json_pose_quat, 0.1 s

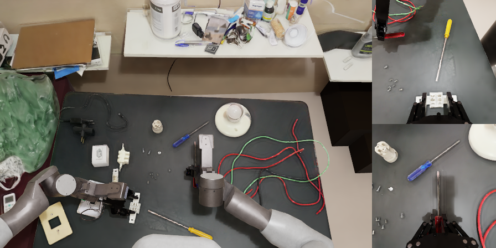R 410 -65 38, 52 14 -85, 0 -99 -16, 14. L 280 150 67, -11 -69 -72, -99 17 0, 40. Camera 48 -16 1198, 42 -1 -91, -2 -100 0
{"right": {"position": [0.410, -0.065, 0.038], "rotation": [0.079, -0.960, 0.022, -0.266], "gripper": 0.014}, "left": {"position": [0.280, 0.150, 0.067], "rotation": [0.287, 0.598, -0.707, 0.245], "gripper": 0.040}}

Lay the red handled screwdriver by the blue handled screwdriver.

{"right": {"position": [0.409, -0.061, 0.023], "rotation": [0.077, -0.961, 0.041, -0.263], "gripper": 0.000}}
